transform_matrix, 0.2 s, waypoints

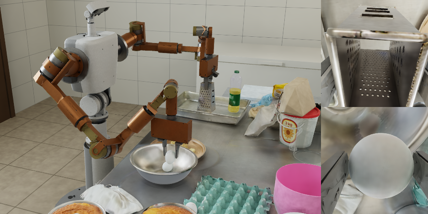R 513 -393 160, 0 0 -100, 100 -10 0, 42. L 516 199 275, 0 0 -100, -13 -99 0, 44. Camera 940 -1676 850, -32 88 -34, 94 35 0
right matrix: 0.099 0.995 0.000 0.513 0.995 -0.099 -0.005 -0.393 -0.005 0.001 -1.000 0.160; gripper: 0.042
left matrix: 0.992 -0.129 -0.002 0.516 -0.129 -0.992 0.002 0.199 -0.002 -0.001 -1.000 0.275; gripper: 0.044

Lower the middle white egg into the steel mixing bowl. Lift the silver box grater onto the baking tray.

right matrix: 0.097 0.995 0.001 0.477 0.995 -0.097 -0.004 -0.363 -0.004 0.001 -1.000 0.158; gripper: 0.038
left matrix: 0.992 -0.129 -0.005 0.537 -0.129 -0.992 0.007 0.265 -0.006 -0.006 -1.000 0.266; gripper: 0.041
